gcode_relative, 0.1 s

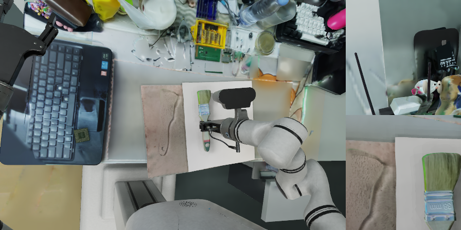R 235 -128 49, -1 -1 -100, 18 -98 0, 17. L 431 328 234, 93 -25 -26, -27 -96 -4, 63. Camera 288 210 712, -5 -32 -95, 7 -95 32

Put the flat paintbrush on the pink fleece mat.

T1 G91 G1 X-3.4 Y26.6 Z-0.1 A-0.1 B-0.3 C-0.5 S0.0
